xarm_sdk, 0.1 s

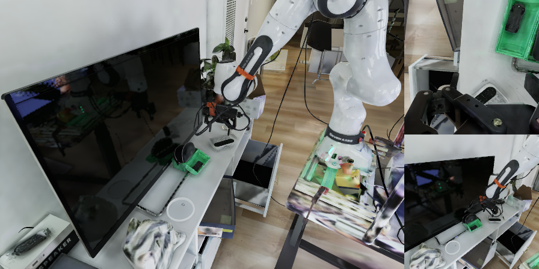R 476 174 699, 3 4 -100, 95 31 4, 87. Camera 12 960 1301, 49 -67 -56, -81 -58 0
arm.set_servo_cartesian([476.4, 173.7, 699.0, 177.8, -1.8, 108.1])
arm.set_gripper_position(850)

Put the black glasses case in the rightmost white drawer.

arm.set_servo_cartesian([531.8, 232.8, 689.5, 176.6, 0.0, 107.1])
